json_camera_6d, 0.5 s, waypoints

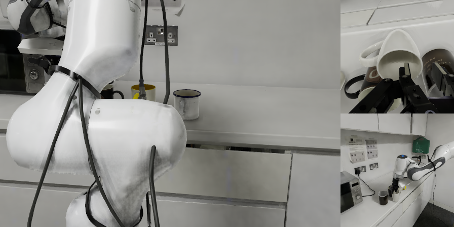R -331 -95 1295, 5 84 54, -97 -9 24, 35. Camera 435, 0 -95 -31
{"arm": {"position": [-0.331, -0.095, 1.295], "rotation": [-0.249, 0.535, -0.808, -0.967, -0.094, 0.237], "gripper": 0.035}}

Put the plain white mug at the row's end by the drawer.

{"arm": {"position": [-0.331, -0.067, 1.321], "rotation": [-0.247, 0.551, -0.798, -0.967, -0.084, 0.241], "gripper": 0.000}}
